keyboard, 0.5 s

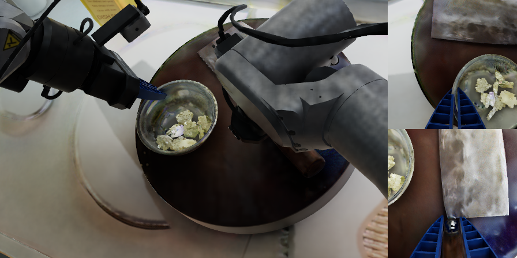R -76 626 333, -18 94 29, 85 0 53, 26. L -257 609 406, 45 89 10, 59 -21 -78, 5. Camera 693, -27 85 46, 95 30 0

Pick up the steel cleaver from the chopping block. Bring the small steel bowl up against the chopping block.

R> d4 r21 s6 z20 L> a10 r20 s1 z12
